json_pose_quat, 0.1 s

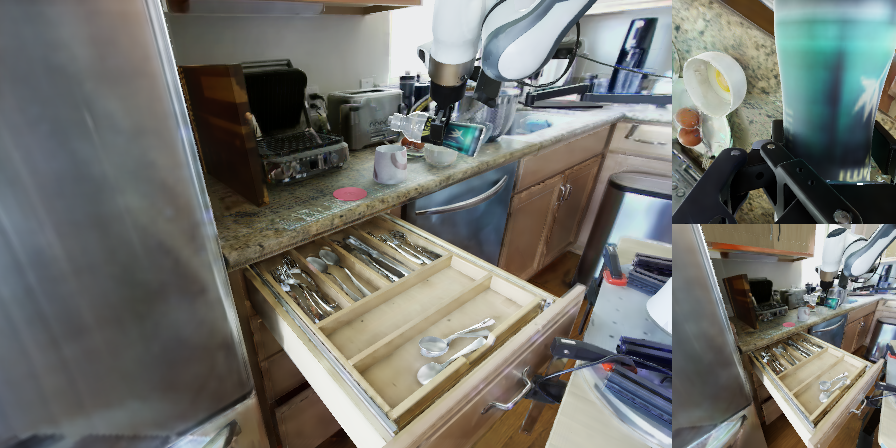R 515 -131 150, 25 -48 -84, -17 84 -52, 62. Camera 152 650 340, 61 -65 -46, -74 -67 -4
{"arm": {"position": [0.515, -0.131, 0.150], "rotation": [0.097, -0.114, 0.953, -0.262], "gripper": 0.062}}

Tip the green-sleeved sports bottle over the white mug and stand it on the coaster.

{"arm": {"position": [0.534, -0.159, 0.157], "rotation": [0.013, -0.112, 0.948, -0.298], "gripper": 0.023}}
